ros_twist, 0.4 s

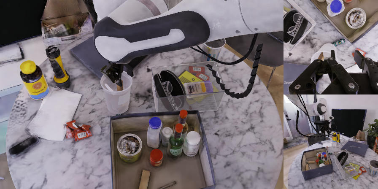R 647 101 286, -2 -6 -100, -18 98 -5, 46. Camera 161 421 953, 48 -38 -79, -62 -78 0

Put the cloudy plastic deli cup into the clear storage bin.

twist: {linear: {x: 0.089, y: 0.010, z: -0.070}, angular: {x: -0.02, y: 0.02, z: 0.06}}
gripper: {position: 0.046}
